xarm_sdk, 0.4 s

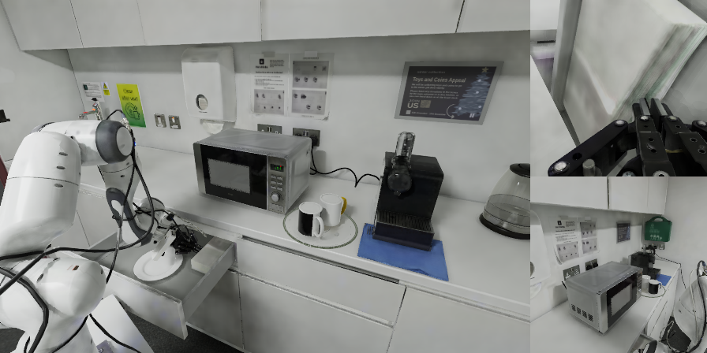R 499 257 -164, 60 -49 -64, -49 41 -77, 8. Camera 38 -539 580, 67 61 -42, 67 -74 -1
arm.set_servo_cartesian([499.1, 257.1, -164.1, -129.5, 0.5, -129.7])
arm.set_gripper_position(74)

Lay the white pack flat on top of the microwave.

arm.set_servo_cartesian([496.5, 251.8, -154.3, -124.8, 0.0, -130.6])
arm.set_gripper_position(228)
